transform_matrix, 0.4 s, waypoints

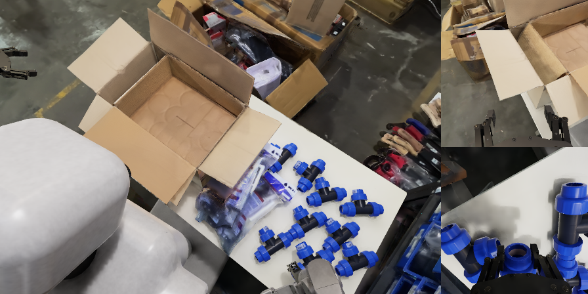R 153 -426 100, -1 -1 -100, 55 84 -1, 38. L 256 551 419, 73 -37 -58, -46 -89 -1, 72. Camera 108 -176 1058, 30 18 -94, 50 -86 0
right matrix: -0.837 0.546 -0.011 0.153 0.546 0.837 -0.010 -0.426 0.004 -0.014 -1.000 0.100; gripper: 0.038
left matrix: 0.513 -0.459 0.726 0.256 -0.277 -0.889 -0.366 0.551 0.813 -0.013 -0.583 0.419; gripper: 0.072

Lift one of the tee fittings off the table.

right matrix: -0.840 0.543 0.004 0.161 0.543 0.840 0.001 -0.419 -0.003 0.003 -1.000 0.101; gripper: 0.000
